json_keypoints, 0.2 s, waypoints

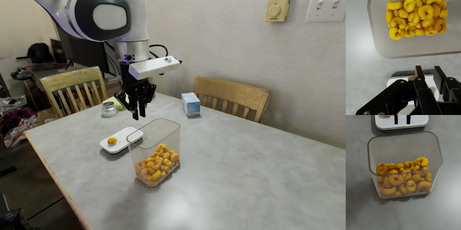R 564 9 191, -2 5 -100, -100 2 2, 22. Camera 273 -428 451, 63 62 -46, 68 -73 -6
{"arm": {"points": [567.2, 2.7, 311.1, 585.3, 8.3, 190.8, 543.7, 9.2, 191.8]}}

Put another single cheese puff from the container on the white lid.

{"arm": {"points": [561.6, -16.7, 310.3, 582.7, -15.2, 190.3, 540.9, -12.3, 190.3]}}
